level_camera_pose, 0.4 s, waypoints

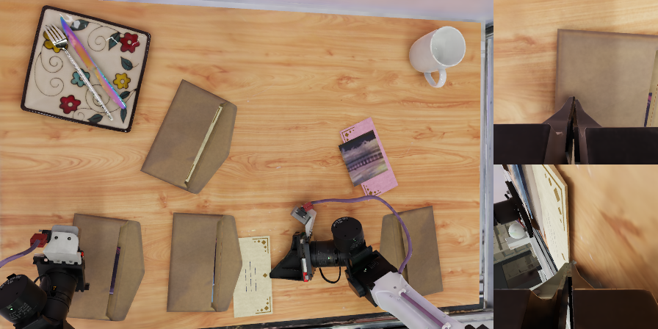R 223 847 -262, -88 47 -11, 47 88 4, 2. L -194 829 -193, 7 80 60, 99 -1 -11, 0. Camera 857, 18 98 -3, 98 -18 0
R556712184412547489547588504002 L452707202507580560599499489000

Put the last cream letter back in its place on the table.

R554698186412547493547588502000 L452710200507582556599499489000
